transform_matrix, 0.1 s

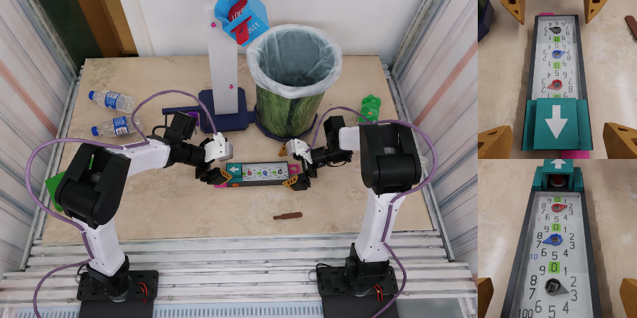R 321 -144 38, -3 87 -50, 100 4 1, 90. L 313 24 74, 4 -79 -62, -100 -4 -1, 60. Camera -168 -5 967, 49 0 -87, -2 -100 -1
right matrix: -0.027 0.999 -0.032 0.321 0.496 0.041 0.867 -0.144 0.868 0.008 -0.496 0.038; gripper: 0.090
left matrix: 0.022 -0.999 0.037 0.313 -0.618 -0.043 -0.785 0.024 0.786 -0.006 -0.618 0.074; gripper: 0.060

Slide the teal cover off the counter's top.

right matrix: -0.017 0.999 -0.030 0.320 0.497 0.035 0.867 -0.139 0.867 -0.001 -0.498 0.033
left matrix: 0.024 -0.999 0.039 0.313 -0.618 -0.045 -0.785 0.024 0.786 -0.005 -0.618 0.074; gripper: 0.059
